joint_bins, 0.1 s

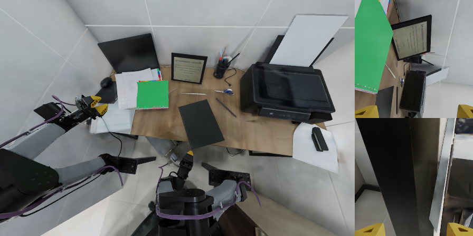R joints 100 137 61 -72 58 60, 103 -95 -2, 91 -29 -28, 28 -6 96, 38. L joints 45 80 40 -8 77 -45, 306 390 190, 80 -58 -17, 16 -7 98, 50. Camera 102 -59 628, 33 9 -94, 11 -99 -6

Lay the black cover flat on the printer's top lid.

122 129 129 128 130 128 104 128 128 128 128 128 128 136
